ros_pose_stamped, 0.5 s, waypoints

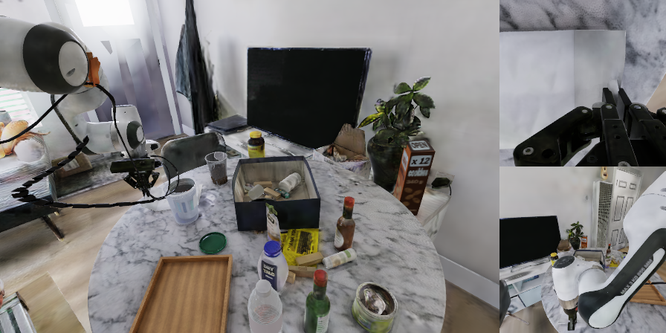R 505 436 42, -4 0 -100, -71 70 3, 9. Camera 156 -426 575, 66 58 -48, 63 -77 -7
pose: {position: {x: 0.5047, y: 0.4357, z: 0.0419}, orientation: {x: 0.388, y: -0.921, z: -0.007, w: 0.018}}
gripper: {position: 0.0087}

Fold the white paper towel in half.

pose: {position: {x: 0.5525, y: 0.4167, z: 0.0969}, orientation: {x: 0.387, y: -0.922, z: -0.004, w: 0.015}}
gripper: {position: 0.0000}
